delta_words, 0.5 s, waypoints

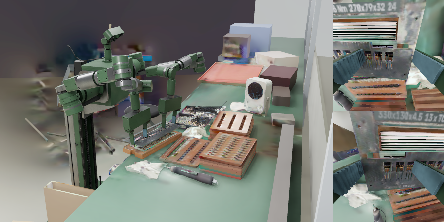R -138 752 1653, 6 99 8, 62 -10 78, 86. L 13 750 1847, -7 99 -8, 62 10 78, 86. Camera 832, 0 34 94, 100 0 0

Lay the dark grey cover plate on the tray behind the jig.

R right 15 up 1 near 6 tipaway 1 tipright 1 L right 8 near 6 ccw 1
